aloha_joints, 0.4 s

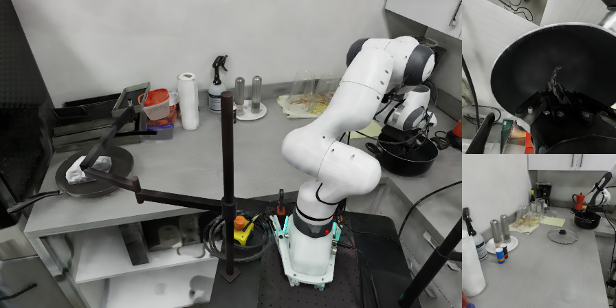R joints -29 41 -10 -107 6 163 8, 542 -442 71, 17 -21 -96, 75 66 -1, 17. Camera -639 157 906, 77 12 -62, 15 -99 0
[-0.504, 0.715, -0.175, -1.861, 0.105, 2.846, 0.132, 0.19]

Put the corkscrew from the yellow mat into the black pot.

[-0.530, 0.773, -0.154, -1.842, 0.123, 2.895, 0.125, 0.01]
